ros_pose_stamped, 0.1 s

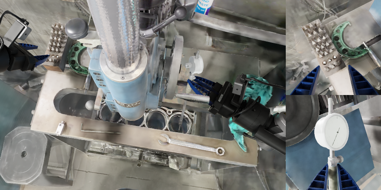R 461 -118 172, 42 91 3, 86 -39 -34, 16. L 494 391 146, 55 -30 -78, -47 -88 0, 50. Camera 164 -10 878, 31 5 -95, 16 -99 0
right_pose: {position: {x: 0.4615, y: -0.1185, z: 0.1718}, orientation: {x: -0.643, y: -0.268, z: -0.528, w: 0.485}}
right_gripper: {position: 0.0156}
left_pose: {position: {x: 0.4941, y: 0.3914, z: 0.1461}, orientation: {x: 0.914, y: -0.230, z: 0.324, w: 0.083}}
left_gripper: {position: 0.0499}

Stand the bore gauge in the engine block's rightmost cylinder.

right_pose: {position: {x: 0.4591, y: -0.1181, z: 0.1653}, orientation: {x: -0.645, y: -0.268, z: -0.526, w: 0.485}}
right_gripper: {position: 0.0000}
left_gripper: {position: 0.0507}
